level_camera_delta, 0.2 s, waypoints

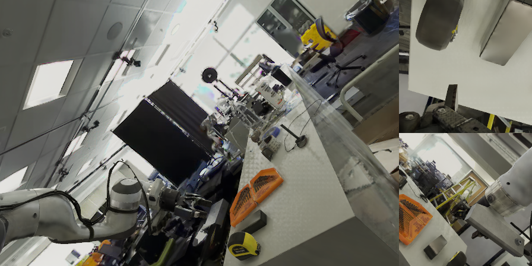R -236 253 754, 51 83 -21, 13 17 98, 88. Camera 408, -8 7 99, 66 75 0

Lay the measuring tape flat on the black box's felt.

R500494485493481523499
